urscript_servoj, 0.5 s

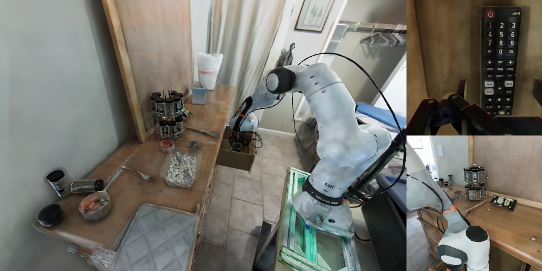R joints -38 54 -5 -105 9 159 27, 438 -423 68, 0 0 -100, 97 24 0, 80. Camera 238 599 817, 37 -75 -55, -88 -47 6
servoj([-0.6663, 0.9382, -0.0926, -1.8395, 0.1649, 2.7703, 0.4758])
rq_move(21)

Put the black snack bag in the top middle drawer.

servoj([-0.6882, 0.5685, -0.0809, -1.9924, 0.1929, 2.5433, 0.4222])
rq_move(23)
